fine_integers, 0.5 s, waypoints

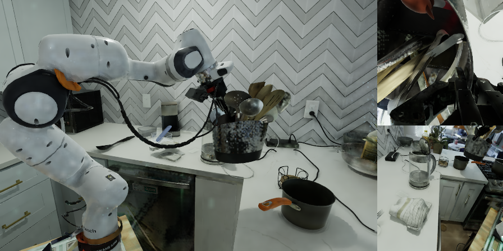R 495 -86 354, 49 -18 -86, 24 97 -7, 4. Camera -47 -659 549, 50 82 -28, 86 -52 0
49467,-8631,35360,2911,25905,-1741,441

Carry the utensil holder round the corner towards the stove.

55427,-29078,33420,6165,25337,-2974,33
